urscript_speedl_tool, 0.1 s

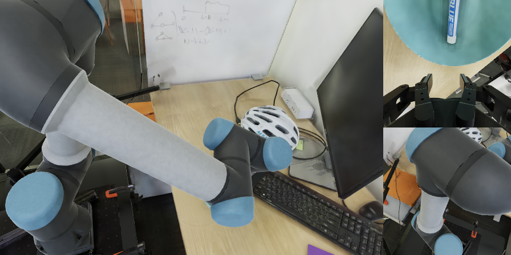R 127 631 421, -34 84 43, -76 3 -65, 47. Camera 740, 6 73 68, 100 -8 0

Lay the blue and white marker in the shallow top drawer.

speedl(in_tool([0.095, 0.023, -0.056, 0.00, 0.06, 0.06]), a=5)
rq_move(115)
